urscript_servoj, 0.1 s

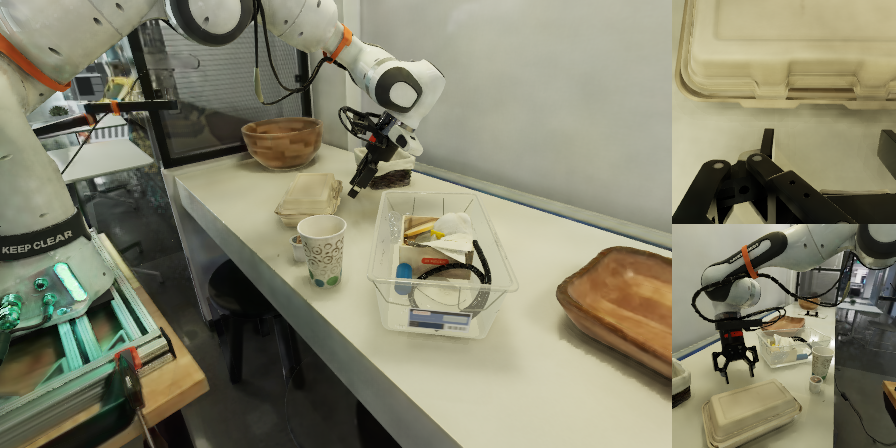R joints -16 58 5 -65 14 94 29, 632 -58 59, -38 40 -83, 73 68 0, 77. Camera 28 -699 410, 57 68 -46, 75 -66 -5
servoj([-0.2789, 1.0200, 0.0881, -1.1329, 0.2363, 1.6484, 0.5116])
rq_move(32)

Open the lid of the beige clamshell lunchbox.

servoj([-0.2695, 1.0226, 0.0910, -1.2098, 0.2378, 1.7414, 0.5029])
rq_move(33)
